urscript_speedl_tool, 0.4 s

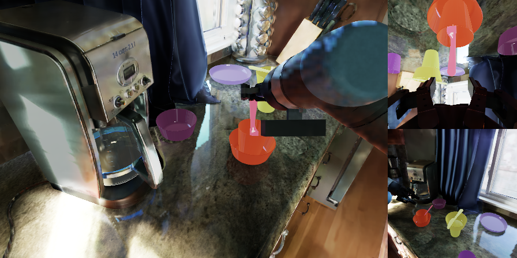R 152 240 446, 1 56 83, -100 1 1, 50. Camera 430, -1 59 80, 100 1 0

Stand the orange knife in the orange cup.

speedl(in_tool([0.002, 0.000, 0.001, 0.00, 0.00, 0.00]), a=5)
rq_move(104)
